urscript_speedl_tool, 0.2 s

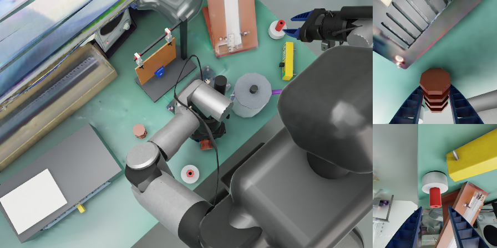R 353 1109 566, -52 76 39, -60 0 -80, 46. L 65 1181 177, 3 97 -25, 99 0 12, 40. Camera 1202, 0 98 19, 100 0 0

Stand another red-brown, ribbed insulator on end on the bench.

speedl(in_tool([0.000, 0.000, 0.000, 0.00, 0.00, 0.00]), a=5) # right
rq_move(140) # right
speedl(in_tool([-0.030, 0.003, -0.086, 0.00, 0.00, 0.01]), a=5) # left
rq_move(254) # left
